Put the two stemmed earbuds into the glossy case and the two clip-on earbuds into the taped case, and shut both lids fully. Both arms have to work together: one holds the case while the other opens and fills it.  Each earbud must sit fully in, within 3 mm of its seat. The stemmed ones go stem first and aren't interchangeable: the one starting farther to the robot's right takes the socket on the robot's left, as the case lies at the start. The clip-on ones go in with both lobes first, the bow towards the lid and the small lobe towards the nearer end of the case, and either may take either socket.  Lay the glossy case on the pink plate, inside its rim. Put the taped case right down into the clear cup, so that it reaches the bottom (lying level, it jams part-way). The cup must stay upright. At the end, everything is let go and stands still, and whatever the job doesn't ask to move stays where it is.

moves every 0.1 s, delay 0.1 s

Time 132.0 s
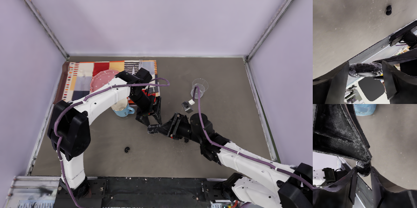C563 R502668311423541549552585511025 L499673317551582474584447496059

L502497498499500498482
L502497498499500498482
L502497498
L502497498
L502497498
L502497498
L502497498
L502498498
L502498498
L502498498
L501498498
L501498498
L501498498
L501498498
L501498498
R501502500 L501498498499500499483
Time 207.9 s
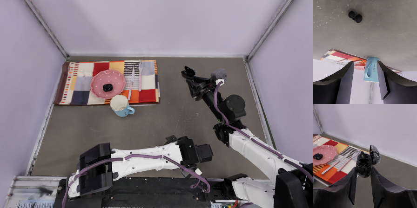C563 R533633353448486584585501553025 L508678297486594532429513431043

L491489496497467489500
L492490496496467489500
L493491495496467490500
L494491496496466490500
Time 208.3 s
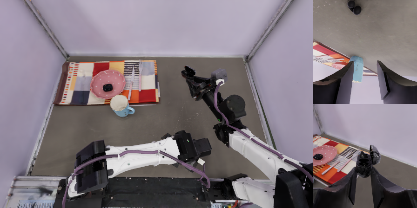C563 R533633353448486584585501553025 L504676296486595527451517414043

L496491496497466490500
L496493496497466491500
L496493496497466491500
L497493496497467491500
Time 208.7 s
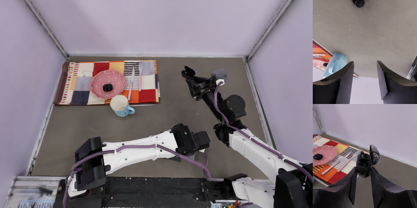C563 R533633353448486584585501553025 L502674295486597522475518405043

L497492497497466491500
L498492497497466491500
L500492498497466491500
L502494499497466491500
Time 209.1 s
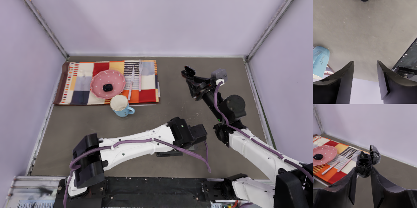C563 R533633353448486584585501553025 L500673295486598516507517402043

L504495499497467491500
L506497500496467492500
L507498501496466492500
L509499502496466493500
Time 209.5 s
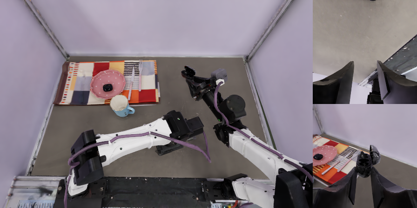C563 R533633353448486584585501553025 L500673295488599511535514407043

L509502502496466494500
L510504502496466494500
L510507502495466495500
L511508503495466495500
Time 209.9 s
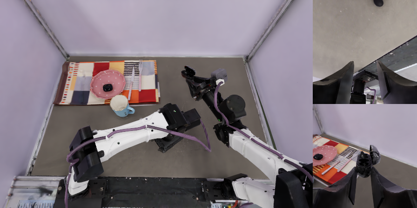C563 R533633353448486584585501553025 L500672295491599506561510421043

L512509504495466495500
L514511505495466496500
L516513505495466496500
L518515507495466496500
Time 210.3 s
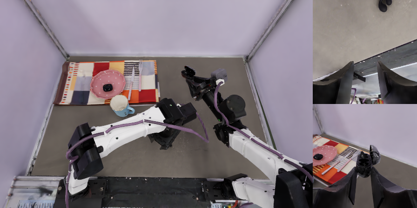C563 R533633353448486584585501553025 L501672296493600502581507441043

L519518508494466497500
L520521509494466497500
L521522511494466497500
L523521511494466497500
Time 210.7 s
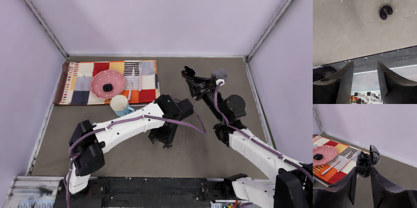C563 R533633353448486584585501553025 L503675297495600497594504466043

L523520511494466497500
L522521511493467498500
L521520511494469498500
L519517511495474498500
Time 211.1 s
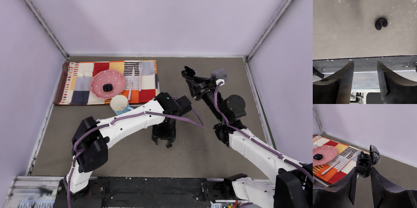C563 R533633353448486584585501553025 L506678298498600492600502493043

L518516510495477498500
L517516510495478498500
L516517510495478498500
L514516509496482498500
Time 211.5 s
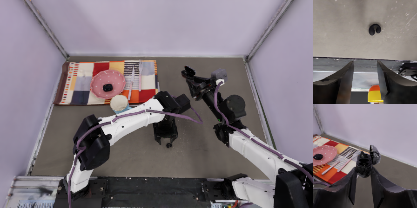C563 R533633353448486584585501553025 L509679299500600490599501510043

L512516508496485499500
L510517507495486500500
L507517505495489500500
L506517505495491501500
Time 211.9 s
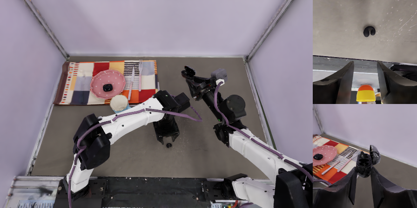C563 R533633353448486584585501553025 L511680301503599490597499523043

L505516505496494501500
L504516504496495501500
L504516504497496501500
L504515504497496500500
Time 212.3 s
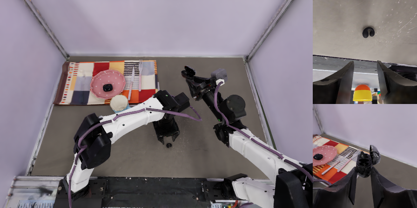C563 R533633353448486584585501553025 L512680301504599489596499527043

L504513504497496500500
L503508503498497500500
L502502501
hold
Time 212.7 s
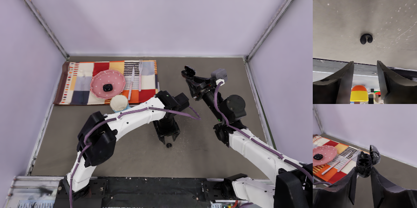C563 R533633353448486584585501553025 L513684302504599486595501530043

L501497499
L501497500
L501498500
L500498500
L500498500
L500498500
L501498500
L500498500
L500498500
L500498500
L500498500
L500498500
L500498500
L500498500
hold
L500503501
L500508501500498500500
L500518501500496500500
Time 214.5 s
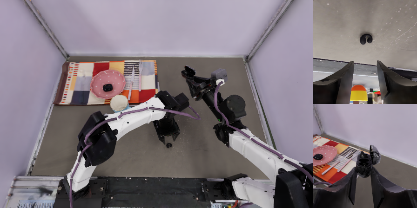C563 R533633353448486584585501553025 L513685302504599486595501531043

L499526501500494500500
L497530499499493501500
L499522501500494500500
L501519503500495500500
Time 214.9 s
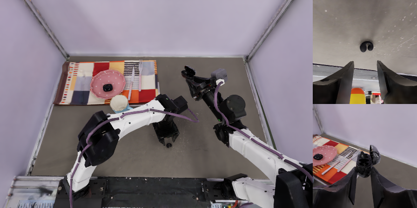C563 R533633353448486584585501553025 L513690302504599486594501534043

L500518503500496500500
L498519501499496501500
L496521499499497502500
L495521499498497502500
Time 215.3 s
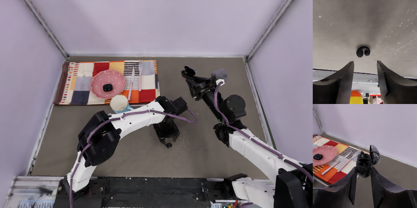C563 R533633353448486584585501553025 L514692303507599488593498535043

L495519499498497502500
L495519499498497502500
L495520499498498503500
L494520499498498503500
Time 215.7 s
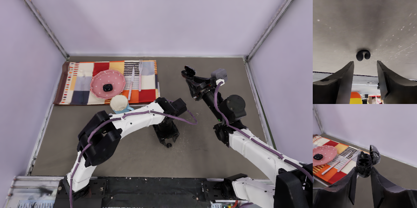C563 R533633353448486584585501553025 L514694303507599488593497536043

L494518499497498503500
L493518498497498504500
L493517497497498504500
L492517497497498504500
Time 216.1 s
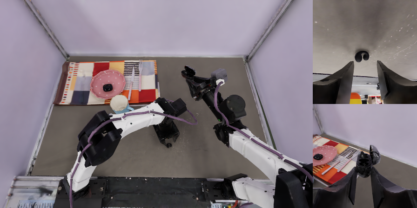C563 R533633353448486584585501553025 L515695303508599489593496536043

L492517497497498504500
L493516497497498504500
L495511499498499503500
L498504500
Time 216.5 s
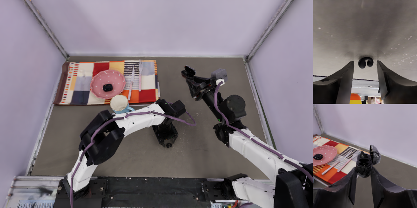C563 R533633353448486584585501553025 L513699302505599487593500538043

hold
L501497501
L501497500
L500497500
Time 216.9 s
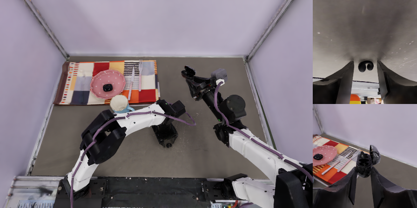C563 R533633353448486584585501553025 L513700302505599487593500538043

L500498500
L500498500
L500497500
L500498500
L500498500
L500498500
L500498500
L500498500
L500498500
L500498500
L500498500
L500498500
L500498500
L501500500
L501502499
L501502499
L501502499
L501502499500500499467
L501502499500500500467
L501502499500500500477
L501501500500500500485
